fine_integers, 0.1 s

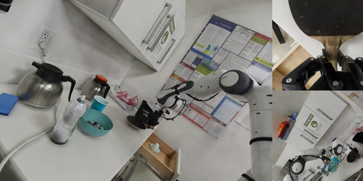R 612 -195 51, 2 0 -100, 96 -29 2, 26. Camera 68 667 380, 70 -70 -14, -53 -65 54
61156,-19466,5124,25074,18702,156,2615

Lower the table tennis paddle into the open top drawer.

59883,-18884,6275,25029,19016,24,36
